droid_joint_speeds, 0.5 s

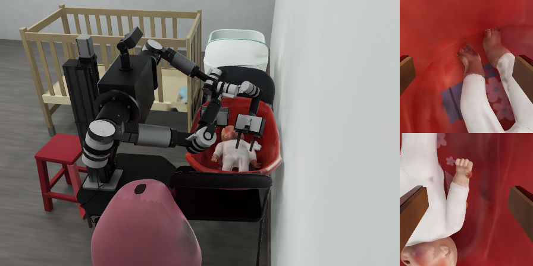R joints -20 111 32 -62 53 111 161, 411 44 219, -1 3 -100, -100 2 1, 57. L joints -151 -96 -51 59 107 89 70, 568 -24 203, -19 -68 -71, -91 39 -14, 68. Camera 497 -1497 1291, -9 82 -56, 99 10 0

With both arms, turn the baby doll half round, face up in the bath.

[0.06, -0.01, 0.13, -0.10, 0.01, 0.16, 0.03, 0.23, -0.08, 0.03, -0.04, 0.08, -0.05, 0.10, -0.10, 0.08]
